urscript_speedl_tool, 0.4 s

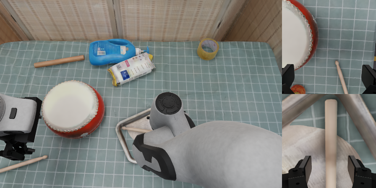R 75 823 189, 1 100 0, -14 0 -99, 47. L -291 550 119, 3 100 2, 0 2 -100, 85. Camera 869, 0 92 40, 100 0 0

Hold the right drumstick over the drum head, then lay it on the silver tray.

speedl(in_tool([0.001, 0.000, -0.147, 0.00, 0.00, 0.00]), a=5) # right
rq_move(116) # right
speedl(in_tool([0.000, 0.000, 0.000, 0.00, 0.00, 0.00]), a=5) # left
rq_move(0) # left
